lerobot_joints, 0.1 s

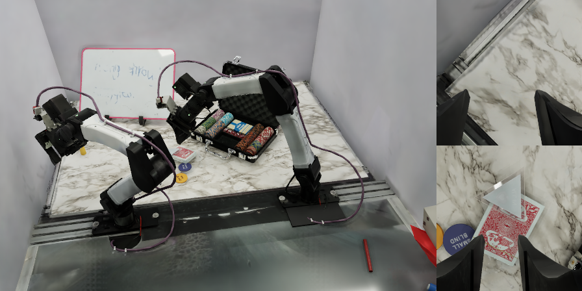R joints 52 116 93 -32 -13 -18, 287 102 99, 17 60 -79, 96 -29 -2, 31. L joints 46 46 44 -39 1 0, 167 478 169, 52 54 -66, 72 -70 -1, 61. Camera -797 143 928, 77 -13 -63, -17 -99 0
{"right_j1.pos": 52.0, "right_j2.pos": 115.9, "right_j3.pos": 93.1, "right_j4.pos": -31.8, "right_j5.pos": -13.3, "right_j6.pos": -17.8, "right_grip.pos": 36, "left_j1.pos": 45.9, "left_j2.pos": 45.7, "left_j3.pos": 44.0, "left_j4.pos": -38.9, "left_j5.pos": 0.8, "left_j6.pos": 0.1, "left_grip.pos": 71}

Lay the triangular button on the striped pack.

{"right_j1.pos": 52.7, "right_j2.pos": 117.0, "right_j3.pos": 93.4, "right_j4.pos": -32.2, "right_j5.pos": -12.4, "right_j6.pos": -16.9, "right_grip.pos": 37, "left_j1.pos": 45.9, "left_j2.pos": 45.7, "left_j3.pos": 44.0, "left_j4.pos": -38.9, "left_j5.pos": 0.8, "left_j6.pos": 0.1, "left_grip.pos": 72}
